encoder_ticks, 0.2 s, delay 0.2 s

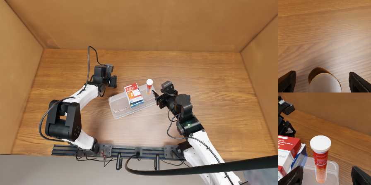R joints 21 48 29 0 -10 -5, 292 -102 244, 81 51 -29, 55 -84 6, 57. L joints -8 97 55 -6 0 0, 435 190 103, 65 -9 -75, -14 -99 0, 61. Camera -8 -21 874, 41 3 -91, 3 -100 -2
2292,2597,2380,2044,1930,1993,57,1959,3153,2673,1985,2046,2053,61

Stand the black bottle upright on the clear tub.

2296,2593,2374,2059,1925,1993,58,1958,3156,2675,1980,2050,2055,60
